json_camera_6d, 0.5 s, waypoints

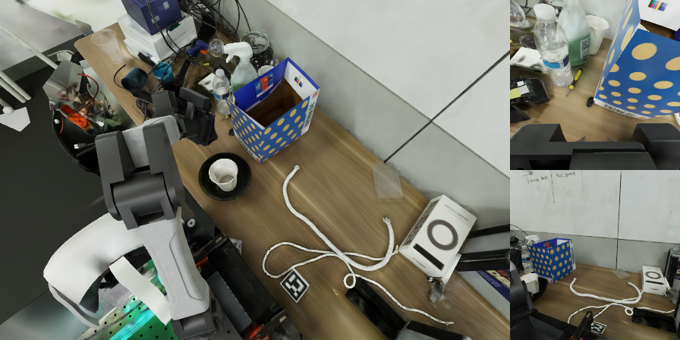R -146 -113 785, 51 -25 82, 81 46 -36, 33. Camera 784, 0 -41 -91
{"arm": {"position": [-0.146, -0.113, 0.785], "rotation": [0.290, -0.852, -0.435, 0.810, 0.461, -0.362], "gripper": 0.033}}

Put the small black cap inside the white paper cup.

{"arm": {"position": [-0.120, -0.154, 0.857], "rotation": [0.370, -0.580, -0.726, 0.507, 0.781, -0.365], "gripper": 0.041}}
